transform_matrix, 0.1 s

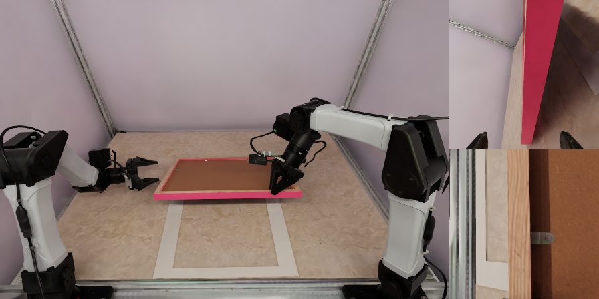R 242 -140 153, -40 46 -80, 89 0 -45, 14. L 390 264 80, 27 -96 -12, -44 -1 -90, 59. Camera -174 3 649, 77 0 -64, 0 -100 -1
right matrix: 0.200 0.895 -0.400 0.242 0.890 0.004 0.455 -0.140 0.409 -0.447 -0.796 0.153; gripper: 0.014
left matrix: -0.856 -0.442 0.269 0.390 -0.296 -0.010 -0.955 0.264 0.425 -0.897 -0.122 0.080; gripper: 0.059

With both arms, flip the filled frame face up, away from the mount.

right matrix: 0.210 0.899 -0.384 0.246 0.876 0.001 0.482 -0.137 0.434 -0.438 -0.787 0.162; gripper: 0.000
left gripper: 0.060
